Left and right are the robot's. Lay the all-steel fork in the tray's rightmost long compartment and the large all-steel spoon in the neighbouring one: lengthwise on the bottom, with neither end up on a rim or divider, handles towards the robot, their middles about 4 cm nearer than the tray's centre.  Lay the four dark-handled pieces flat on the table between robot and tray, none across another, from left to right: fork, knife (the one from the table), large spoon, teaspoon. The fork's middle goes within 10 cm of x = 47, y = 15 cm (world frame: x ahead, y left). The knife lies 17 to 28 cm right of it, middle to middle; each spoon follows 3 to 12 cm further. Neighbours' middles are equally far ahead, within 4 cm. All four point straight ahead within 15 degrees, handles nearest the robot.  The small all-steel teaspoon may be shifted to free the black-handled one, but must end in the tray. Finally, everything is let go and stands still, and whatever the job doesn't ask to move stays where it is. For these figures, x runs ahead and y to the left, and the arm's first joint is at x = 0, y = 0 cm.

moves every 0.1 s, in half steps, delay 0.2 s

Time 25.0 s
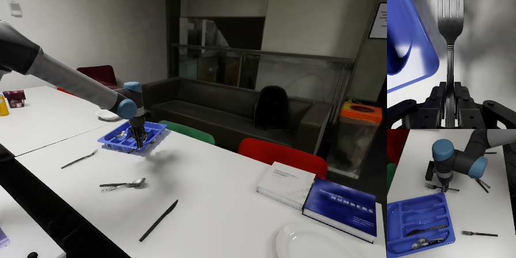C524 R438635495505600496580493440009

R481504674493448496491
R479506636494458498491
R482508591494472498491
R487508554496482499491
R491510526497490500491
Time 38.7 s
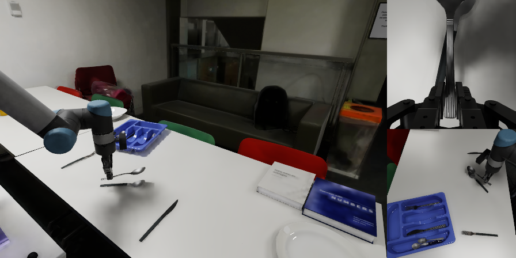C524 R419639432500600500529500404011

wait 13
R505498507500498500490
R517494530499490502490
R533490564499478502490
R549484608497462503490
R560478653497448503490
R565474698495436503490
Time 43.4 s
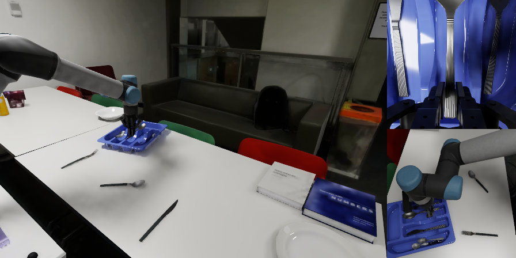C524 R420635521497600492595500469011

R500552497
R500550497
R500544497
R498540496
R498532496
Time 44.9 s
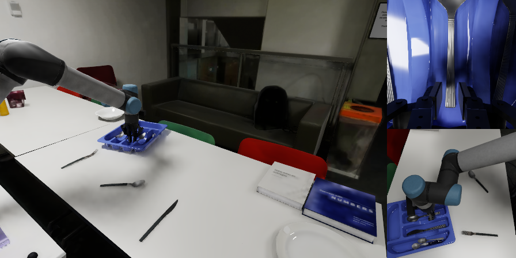C524 R419646521497600492595500469017

hold
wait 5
R500466500
R500432500
R499426494
R502426488
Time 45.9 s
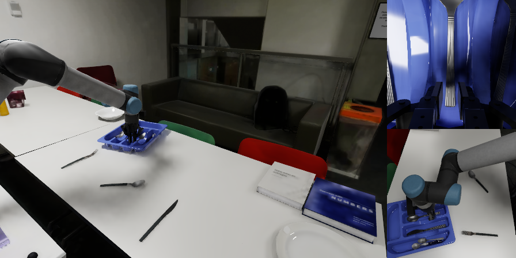C524 R419645521496600491595501469017

R502444488
R502462491
R501476493
R500486497
R500492497
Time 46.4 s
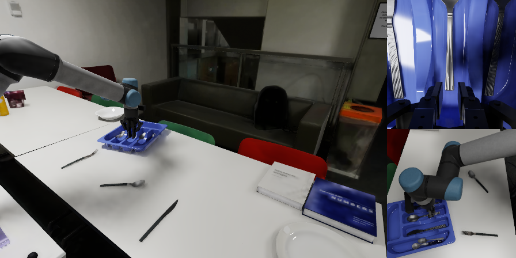C524 R420637520496600491595501469017

R498496499
hold
hold
hold
hold
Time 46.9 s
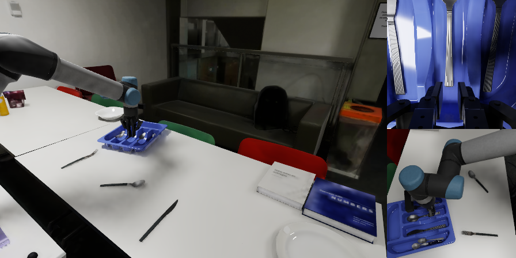C524 R420636519497600491595501469017

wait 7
R506502489500504500500
R524502458501518498500
R547502409503536497500
R568502351504560495500
R582500296505582494500
R582500246506600492500
R562498292505582494500
R547500269505590494500
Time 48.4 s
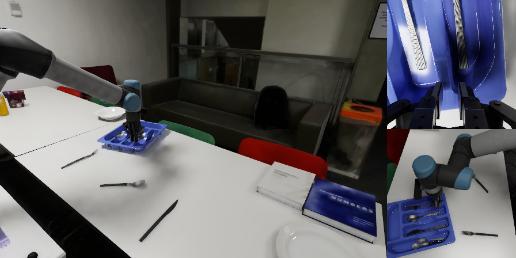C524 R428637500496600493583499444017

R527504256505596494500
R508508235506604492500
R499506290505584494500
R482508296505584494500
R469508314504578495500
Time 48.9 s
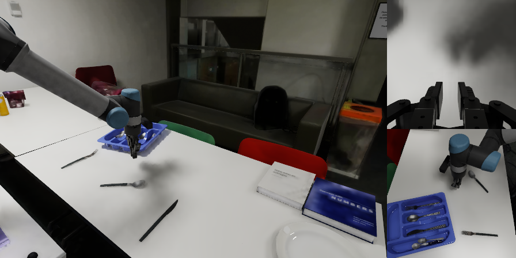C524 R434639463497600497546499411017

R464508333504572495500
R464506367504558495500
R474502412503540497500
R484500448501524498500
R492498472501512498500
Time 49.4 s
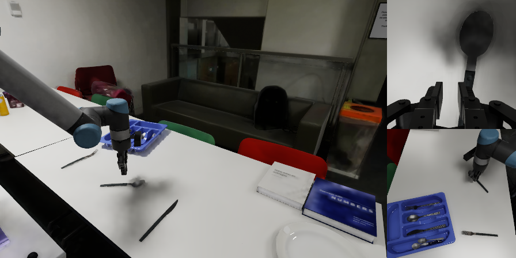C524 R430640439499600500512500401017

R496496486501506498500
R498496493
R500496497
R501496498
R501496498
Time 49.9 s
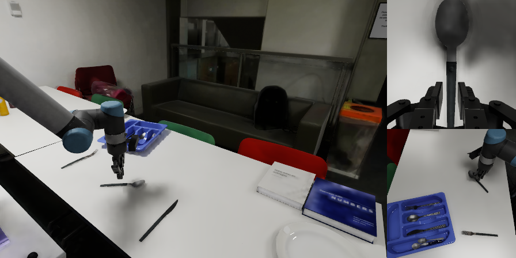C524 R429641436500600500507500400017

hold
hold
hold
hold
hold
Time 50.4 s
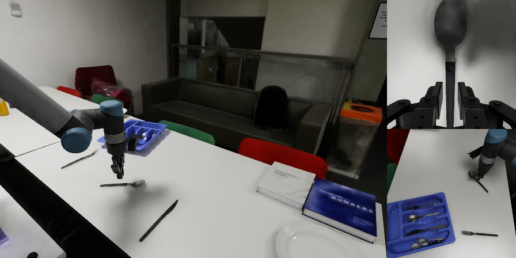C524 R429640435500600500507500400017

R502514501
R503524503
R504536501
R504538501
R503538500
R500538500
R500538500
R498536499
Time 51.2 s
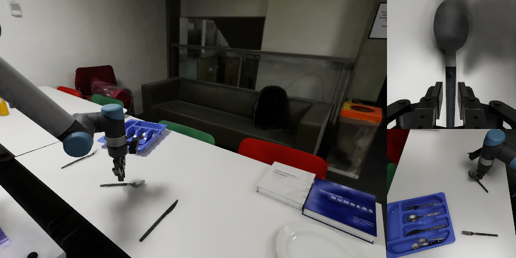C524 R430644436500600501507501400017

R498532499
R498530499
R498524499
R498520499
R497516500
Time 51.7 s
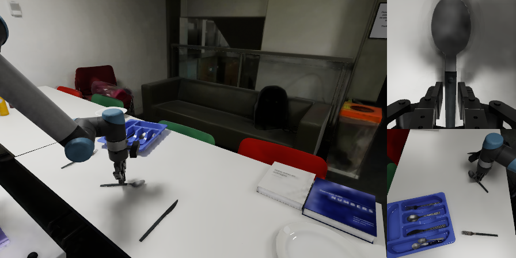C524 R430649436500600501507501400017

R497512500
R497510500
R498508499
R498508499499500502483
R498506499499500502483
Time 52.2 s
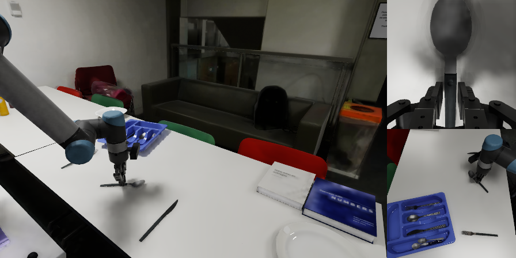C524 R430650436500600501507501400017

R498504499499500502483
hold
R497494500500500500487
R499494502500500500487
R499494502500500500487
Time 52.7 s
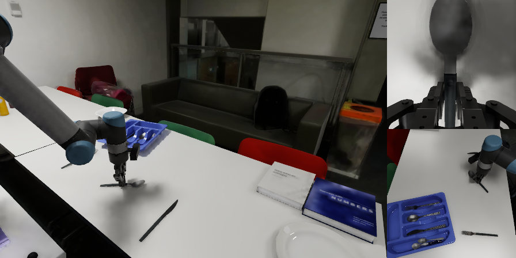C524 R429650436500600500507500400013

R499496502
R500496500
R500496500
R500494500
R500488500
R500480500
R500468500
R502460501
R495450509
R488442518
R488452518
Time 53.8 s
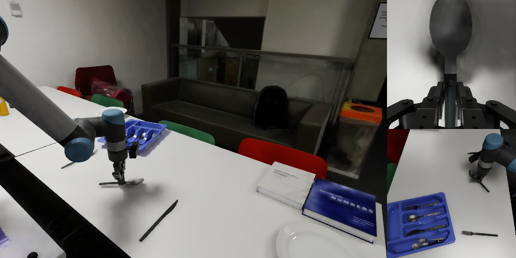C524 R429647436499600500507500400013

R491464514
R497478510
R501486506
R503492503
R503494503
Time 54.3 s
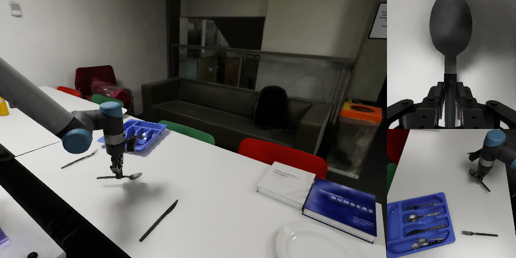C524 R427642437499600500507500400013

R504496501
R504496501
hold
hold
hold
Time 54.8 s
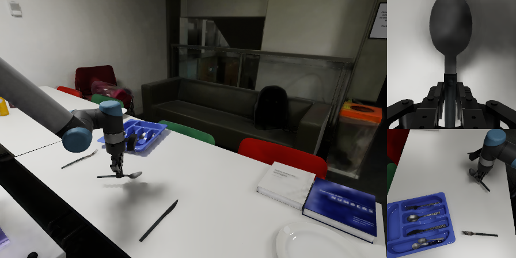C524 R427641438500600500507500400013

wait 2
R498504499500496500490
R497506500500488500490
R497512503500472500490
R495518503500456500490
R493526505500440500490
R491532505499426502490
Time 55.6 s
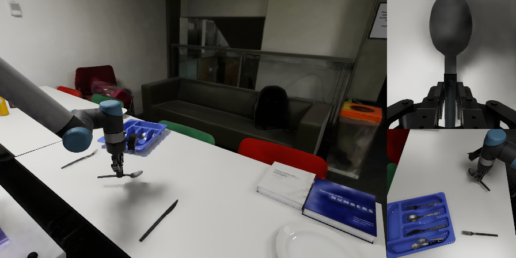C524 R428641438500600500514500401013

R489536507499416502490
R486538507499410502490
R486540507500408500490
R486538507500412500490
R488536505500420500490
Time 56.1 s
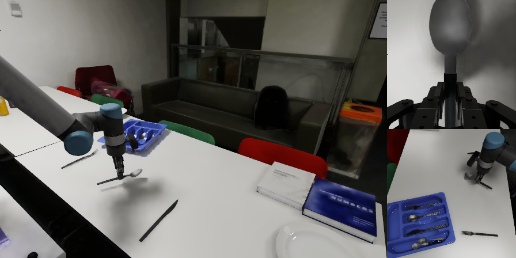C524 R427645439501600500552500415013

R489530504500432500490
R490524502499448502490
R490518502499466502490
R492514501500480503490
R492510501500490503490
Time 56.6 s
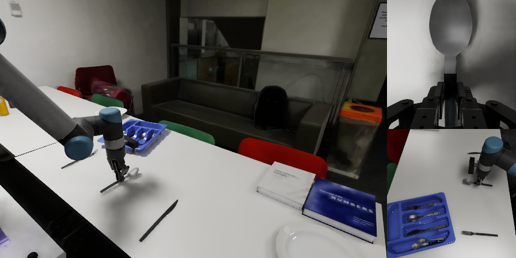C524 R426649440501600501579500439013

R493510499
R493508499
R494508498
R496506499
R498502499
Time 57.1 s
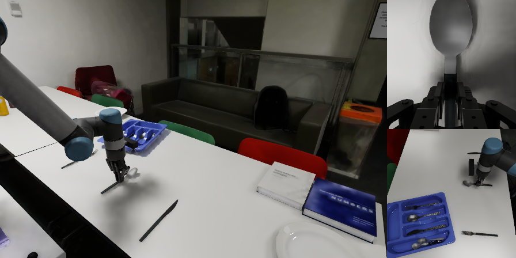C524 R425650440500600501582500442013

hold
hold
hold
R500498500500500500514
R500498500500500500506
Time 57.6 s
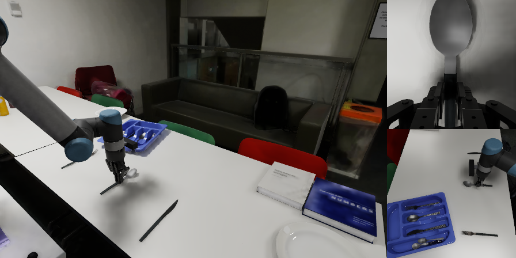C524 R425650440500600501582501442013

R500498500500500500506
R500498500498500499506
hold
hold
hold
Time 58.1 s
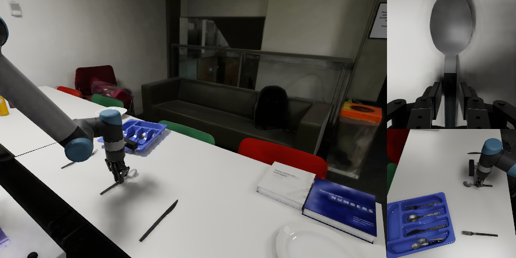C524 R425650440499600501582501442019

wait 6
R500484500
R500468500
R505462497
R510460490
R510470490
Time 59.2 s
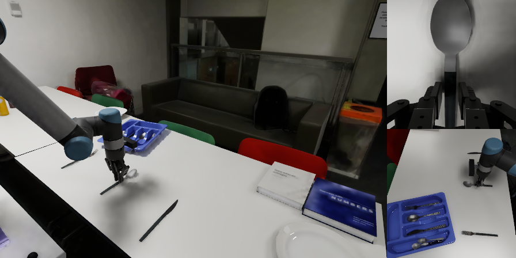C524 R425648440500600500582500442019

R509480492
R507488495
R505494497
R504496498
hold
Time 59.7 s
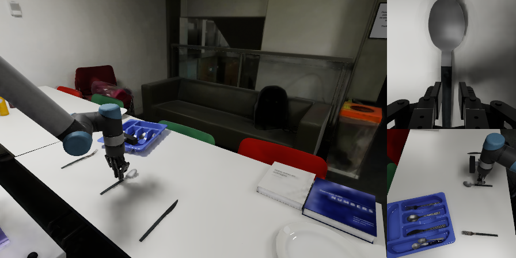C524 R426644439500600500582500442019

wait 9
R497502500
R497502500
hold
hold
hold
R515496491
R556482466500498500500
R617460428500494500500
R676434378500492500500
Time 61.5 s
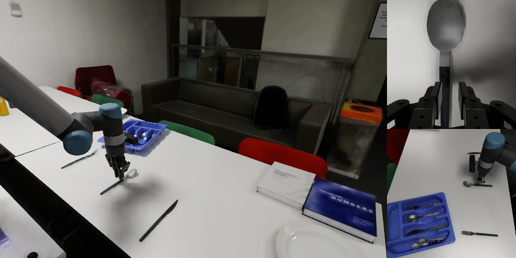C524 R427644438500600500582500442019

R719410328500488500500
R680422350500490500500
R684410320500490500500
R630432364500492500500
R632424339500492500500
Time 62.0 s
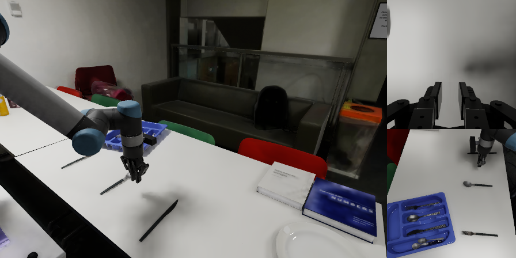C524 R453634419500600500584500446019

R620424335500492500500
R602432351500492500500
R573448386
R544466428
R526480459
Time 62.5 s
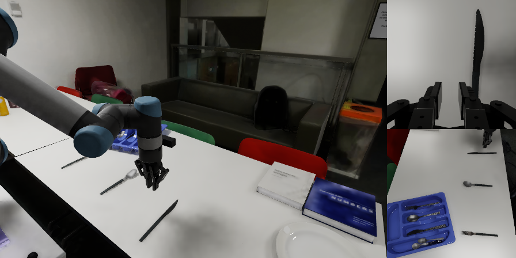C524 R471623397499600500586501450019

R514488480
R509492489
R505494494
R504496495
R503498497
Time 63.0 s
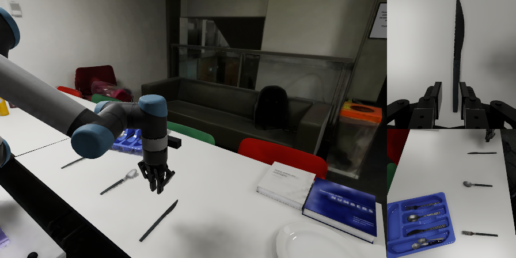C524 R473621392499600500587501451019

hold
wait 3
R500512500
R500524497
R498536496
R497544495
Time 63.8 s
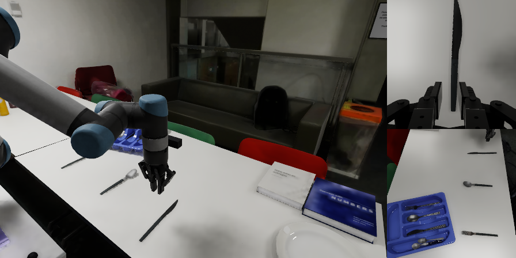C524 R474621391500600500587500451019

R498550493
R497544495
R497546495
R497546495
R496548492500502500500
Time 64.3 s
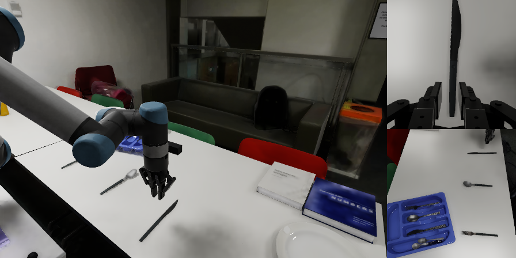C524 R474627391500600500587500451019

R496550492
R496552492
R497546495
R497546495
R497548495
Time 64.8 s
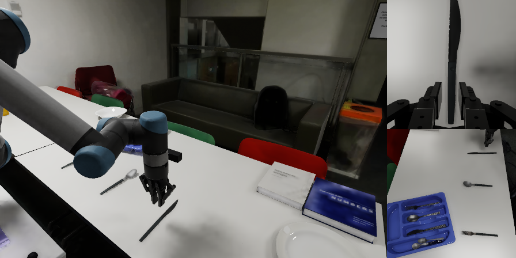C524 R474634390500600500587500450019

R496550492
R496552492
R496552492
R495546493
R495536496
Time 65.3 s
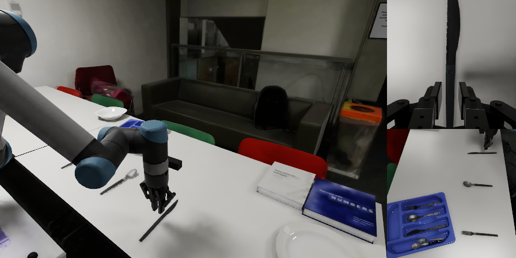C524 R474641389500600500587500450019

R497526497
R496526499
R496528499
R496530499
R496530499
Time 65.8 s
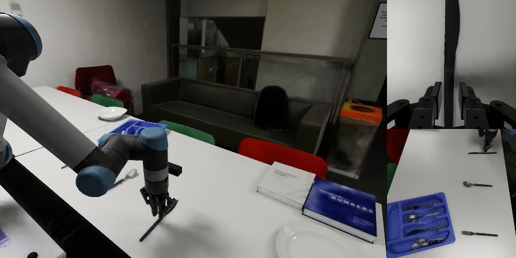C524 R474645388500600500587500450019

R496528499
R496524499
R497520500
R497518500
R496514502
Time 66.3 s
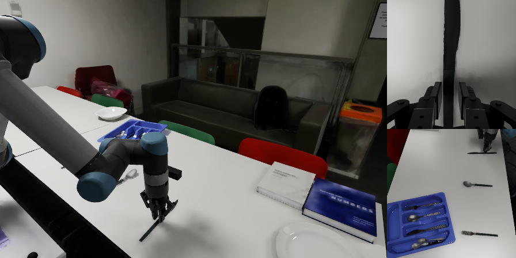C524 R474649388500600500587500450019

R496512502
R494510501
R494508501
R494508501
R496506502
